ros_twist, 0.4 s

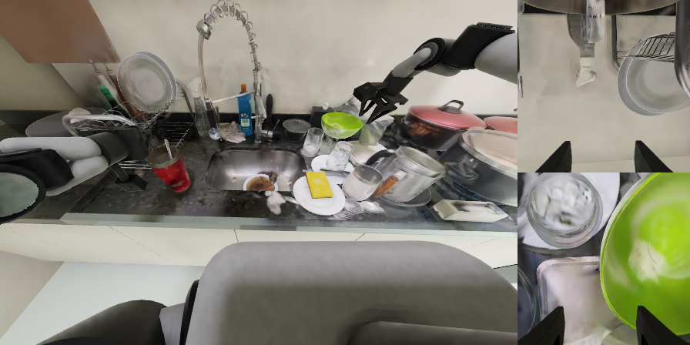R 549 -318 230, 18 11 -98, 95 25 20, 40. L 390 357 259, 95 7 -31, -8 100 0, 34. Base. Camera 64 58 461, 69 0 -72, -1 -100 0

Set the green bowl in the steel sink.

right_twist: {linear: {x: 0.011, y: 0.007, z: -0.018}, angular: {x: -0.02, y: -0.04, z: 0.02}}
right_gripper: {position: 0.040}
left_twist: {linear: {x: -0.001, y: -0.010, z: -0.002}, angular: {x: -0.16, y: 0.07, z: 0.07}}
left_gripper: {position: 0.036}
cmd_vel: {linear: {x: 0.000, y: 0.000}, angular: {z: 0.000}}
